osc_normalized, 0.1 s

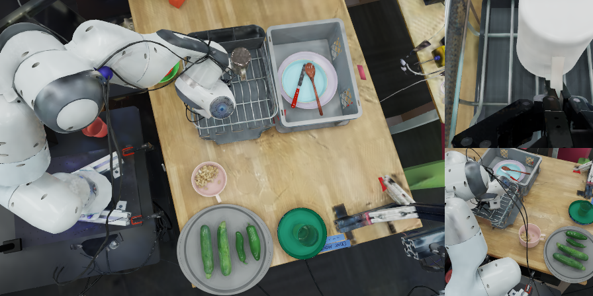R 482 336 84, 0 58 -82, 100 -2 -1, 6. Camera 442 -86 1114, 3 15 -99, 98 -18 0

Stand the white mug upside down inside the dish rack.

[0.000, 0.000, 0.000, -0.002, 0.005, -0.003, 0.36]
